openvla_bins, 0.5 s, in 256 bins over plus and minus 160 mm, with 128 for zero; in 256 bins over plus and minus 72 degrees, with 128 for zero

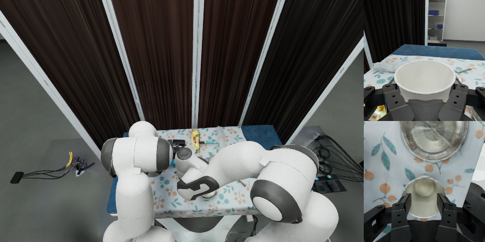R 20 359 1028, 3 66 75, 22 73 -65, 42. L 62 188 1109, 96 -3 28, 21 73 -65, 66. Camera 1107, -3 -66 -75

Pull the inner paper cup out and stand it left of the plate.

128 130 130 128 128 128 106 128 128 129 128 128 128 198
